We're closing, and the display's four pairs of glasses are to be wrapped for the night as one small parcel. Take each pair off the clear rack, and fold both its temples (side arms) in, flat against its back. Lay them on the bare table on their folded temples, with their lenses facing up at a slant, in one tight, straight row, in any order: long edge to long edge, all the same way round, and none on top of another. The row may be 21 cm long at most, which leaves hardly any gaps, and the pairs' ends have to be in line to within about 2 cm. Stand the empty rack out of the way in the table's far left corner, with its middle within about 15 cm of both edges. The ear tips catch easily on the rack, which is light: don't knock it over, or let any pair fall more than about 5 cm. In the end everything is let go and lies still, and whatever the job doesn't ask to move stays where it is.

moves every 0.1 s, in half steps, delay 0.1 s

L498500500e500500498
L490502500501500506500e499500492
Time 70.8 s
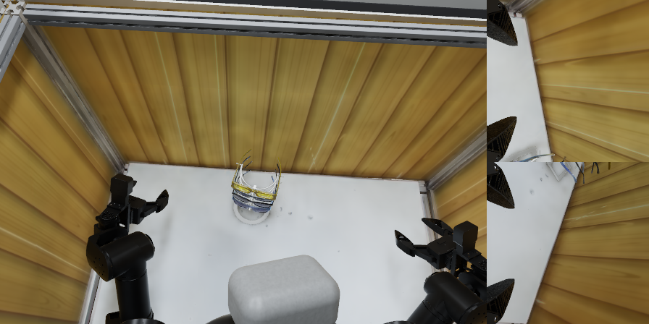C563 R621757335468559574592502538093e584748234 L431757364524559577596500470093e436748248

L480506499504500514500e497500484
L469510497505500521500e496500472
L463512494504502526500e495500466
L458508492505502532500e492500463
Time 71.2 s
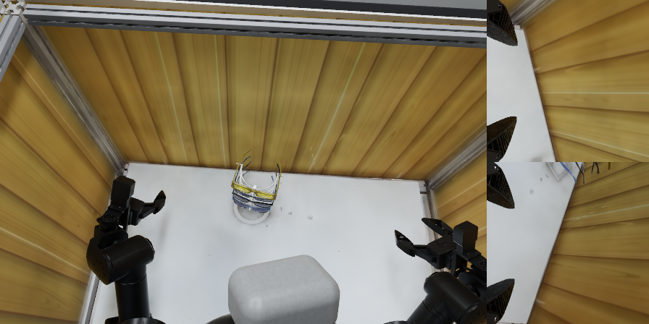C563 R621757335468559574592502538093e584748234 L426757365518559579595511470093e436749245

L456508491508504537500e493498455
L460506490511506541500e492496447
L464504488509508543500e491494443
L473498486509512545500e489490441
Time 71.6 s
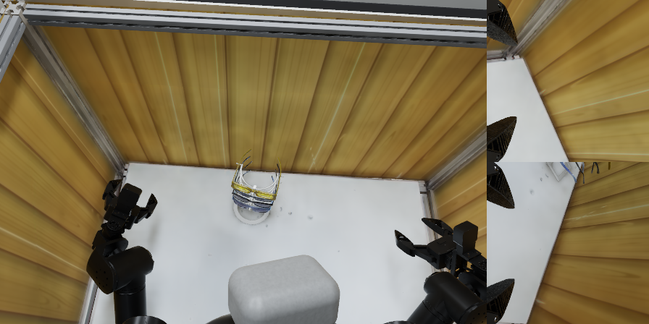C563 R621757335468559574592502538093e584748234 L418758364505556582587538469093e434748236

L488496486511518545500e490488437
L499496482511520547500e489484433
L511498478511522545500e489480433
L533498477511528543500e487476433
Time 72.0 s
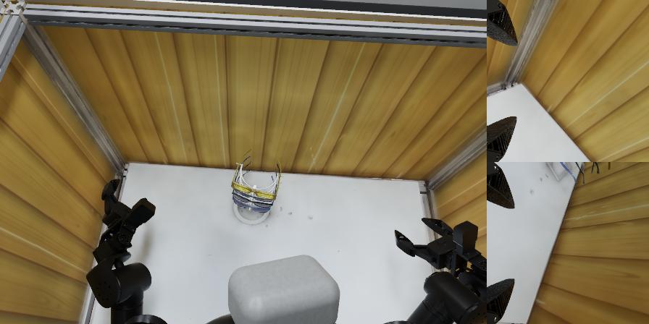C563 R621757335468559574592502538093e584748234 L416755361498548587565567464093e432745224

L546502472511532543500e488474435
L561508466510536539500e488470437
L574516458508538535500e490468439
L581520451507538531500e489466441
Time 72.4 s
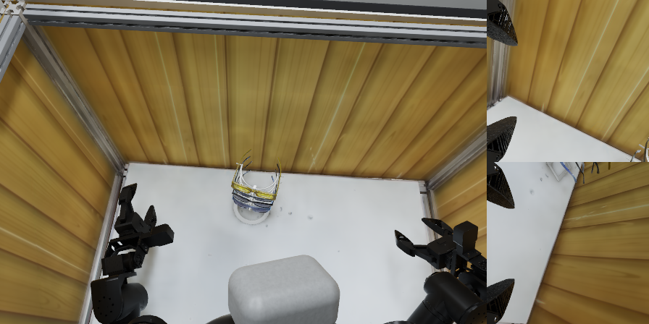C563 R621757335468559574592502538093e584748234 L428755356506540591533586460093e430740212

L590524443506540525500e489464445
L595530434503542522500e490464449
L592532429503540520500e490464453
L587532425501538516500e491466459
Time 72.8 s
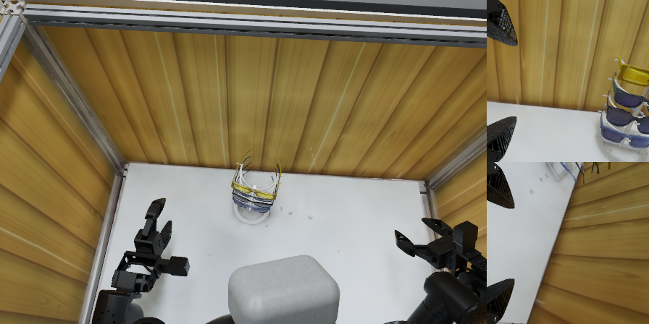C563 R621757335468559574592502538093e584748234 L447759345526538589504591459093e428734201

L583532424500536510500e492468463
L572528428499532508500e493470469
L560528432497526507500e494474473
L547520442497522505500e495478479
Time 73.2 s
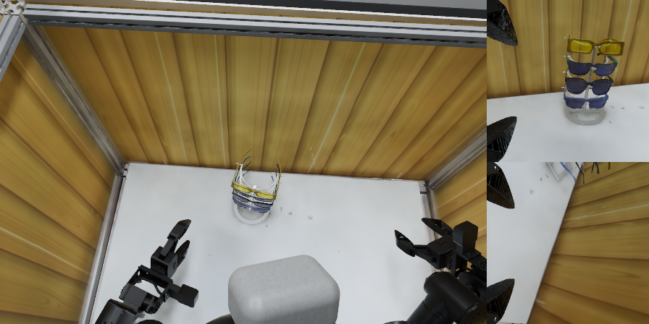C563 R621757335468559574592502538093e584748234 L463764331544541580487591461093e427728195

L536514456498516502500e496484485
L518508475500510500500e497490492
L508504489e499496496
hold
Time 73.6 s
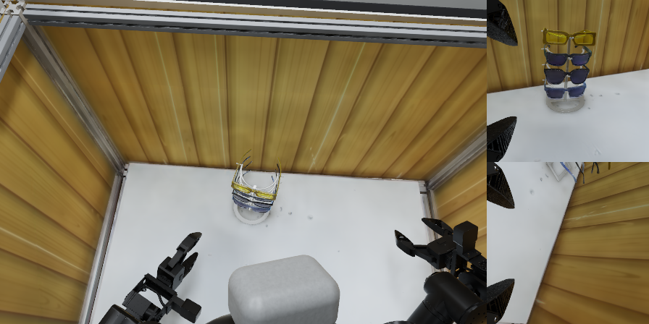C563 R621757335468559574592502538093e584748234 L469767323551542575483591461093e426725192

hold
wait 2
R495496507e501500504
R482484525506494501500e504500512
R461466551512488500500e510498525
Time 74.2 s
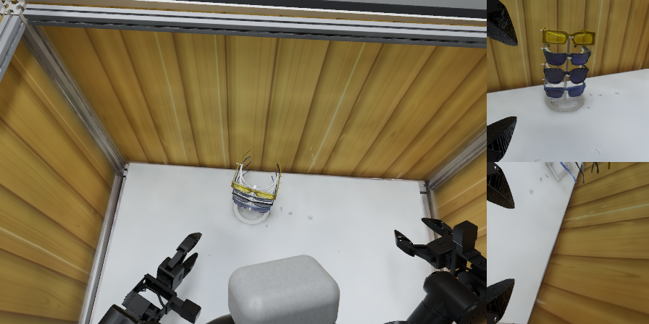C563 R620756335468559574592502538093e585748235 L469767323551542575482591461093e426725192

R441448574516482501500e516498538
R415432590519476503500e520496551
R396416599523470502500e524492563
R375402603525466502500e527488571
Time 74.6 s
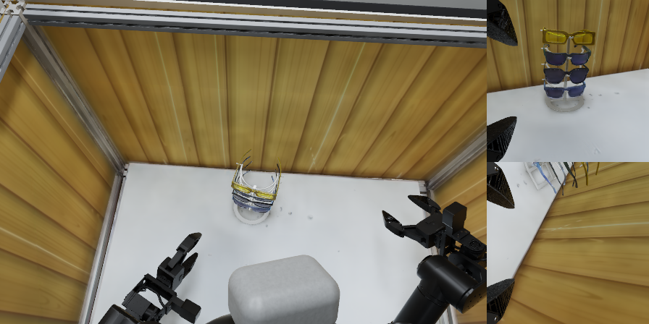C563 R607745350457549576586498551093e588747243 L469767323551542575482591461093e426725192

R358392598525462502500e528482577
R339388584524460500500e531474582
R329388568524458498500e531468582
R319396547520456497500e534460584
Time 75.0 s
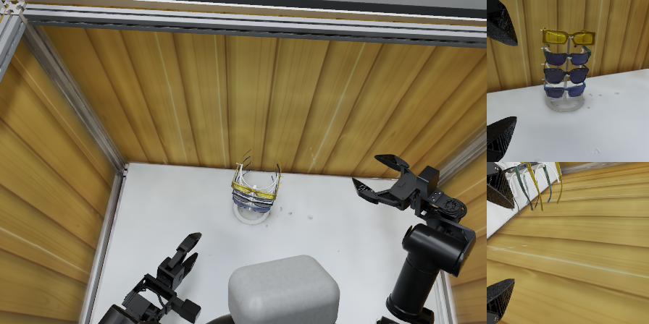C563 R577724368437535569570489570093e593743258 L469767323551542575482591461093e426725192

R318408527515456494500e534452586
R321426506511456490500e536444583
R330448489506458487500e535438580
R346474476503462481500e536432571
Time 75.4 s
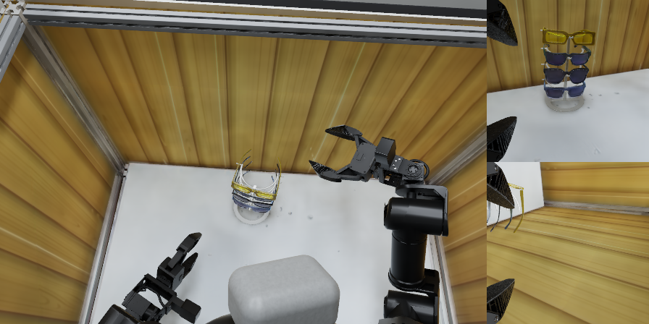C563 R541707373420532550546479586093e600734273 L469767323551542575482591461093e426725192

R367500464499466478500e534428563
R390524459494472475500e535426555
R416546459490478473500e534424547
R445562460487482472500e535424539
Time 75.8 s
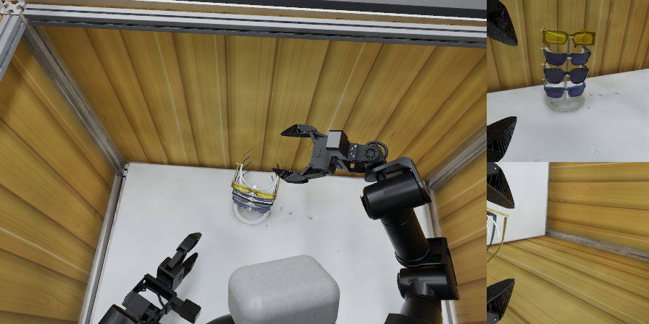C563 R515708365416545531522477595093e607720285 L469767323551542575482591461093e426725192

R472574464485488470500e533426529
R495578470485496470500e532428523
R516580475485500472500e531432515
R533580479485502472500e530438507
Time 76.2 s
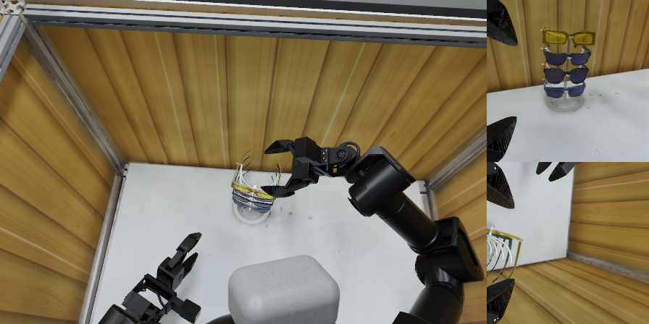C563 R510722358424563519511484598093e613706291 L469767323551542575482591461093e426725192

R546576483486506474500e525444504
R550566486486508476500e524450500
R555558489487510480500e522456499
R551548492489510483500e517462495
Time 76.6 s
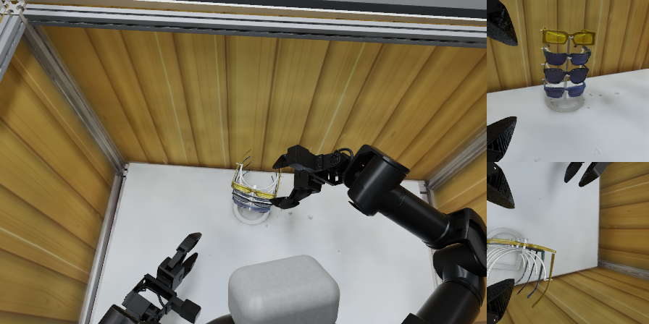C563 R518736354437576515513492599093e618695292 L469767323551542575482591461093e426725192

R546538495492508487500e515470496
R534526497494506489500e510480496
R522514499497504494500e506488497
R510506498e504494497
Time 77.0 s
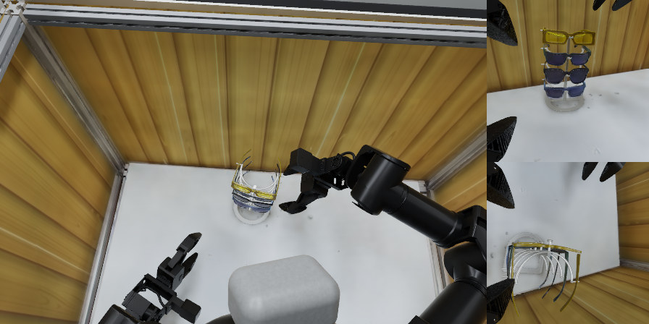C563 R525743353444582513518496598093e621690291 L469767323551542575482591461093e426725192

R504502501
hold
hold
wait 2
R496508501500500498460
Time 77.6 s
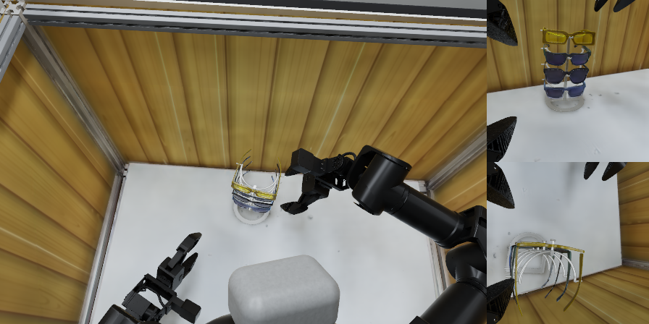C563 R526743353444582513518496598093e621689291 L469767323551542575482591461093e426725192

R492516501500500498460
R488520502500502498460
R490522502500502498460
R488520500500500498460
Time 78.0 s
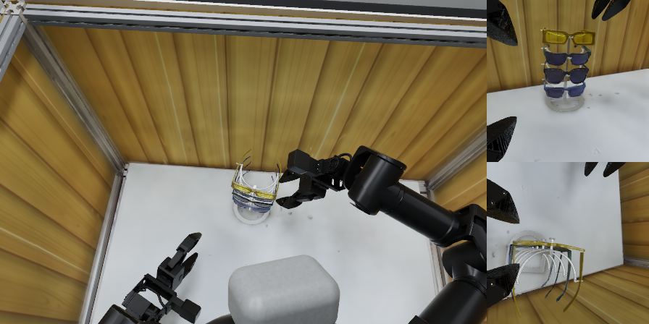C563 R525746353445582514519496598051e620690292 L469767323551542575482591461093e426725192

R490522502500502498468
R490522502500502498481
R490522500500502498492
R494514499
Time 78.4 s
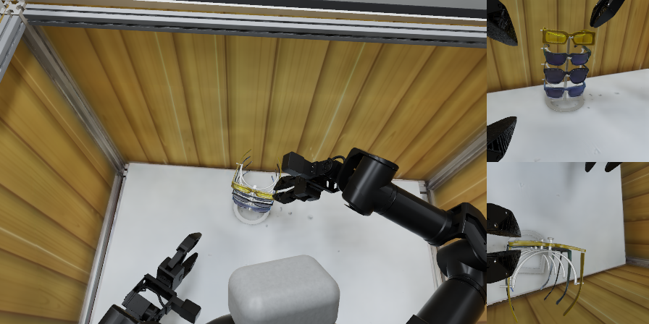C563 R522749354446583515520495598016e618692293 L469767323551542575482591461093e426725192

R494514499
R492516501
R490518500
R492514499
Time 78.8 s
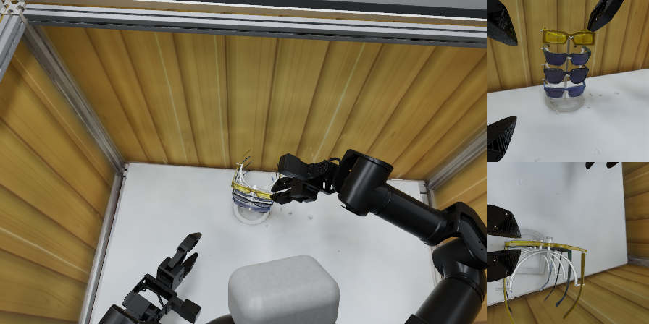C563 R521752354447583515520495598015e617694294 L469767323551542575482591461093e426725192

R494512501
R494512501
R494512501
R494512501
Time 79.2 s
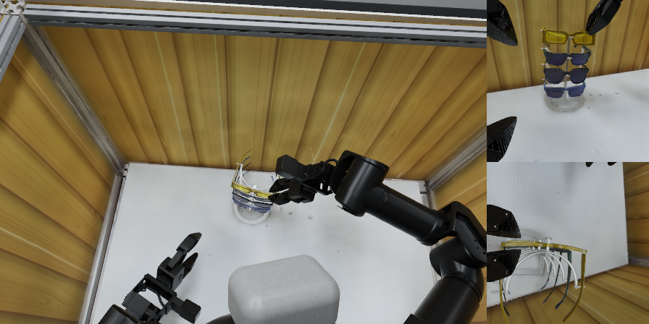C563 R520754355447583515520495598015e616695295 L469767323551542575482591461093e426725192

R494510501
R494508499
R496506501500498500485
R500504500498500500485
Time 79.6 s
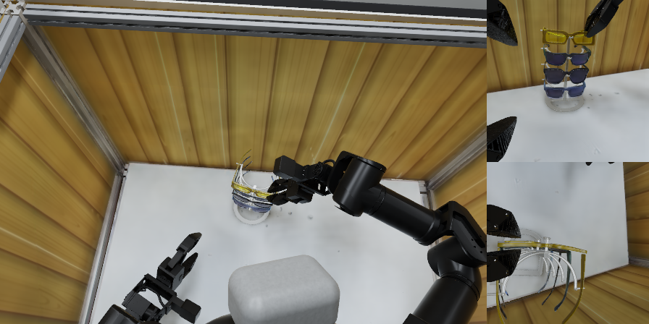C563 R519755355447583515520495598012e615695295 L469767323551542575482591461093e426725192

R502502498498500500491
R502500500500500500495
R500500500500500500495
R500500500500500500495
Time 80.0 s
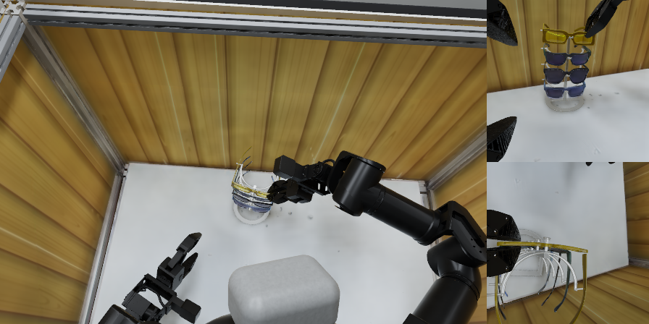C563 R519756355446583515520495598005e615695295 L469767323551542575482591461093e426725192

R500494498
R499486496
R497480494
R498478498
R498486500
